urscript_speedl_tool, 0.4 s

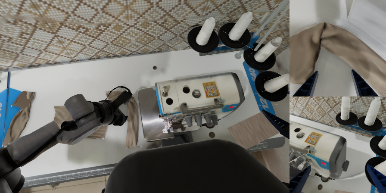R 388 521 161, -43 59 68, 84 0 54, 101. L -106 831 215, 32 90 30, 69 0 -72, 57. Camera 846, 0 94 33, 100 0 0

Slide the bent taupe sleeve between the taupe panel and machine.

speedl(in_tool([0.000, 0.000, 0.000, 0.00, 0.00, 0.00]), a=5) # right
rq_move(0) # right
speedl(in_tool([-0.022, 0.028, -0.010, -0.30, -0.11, 0.66]), a=5) # left
rq_move(30) # left
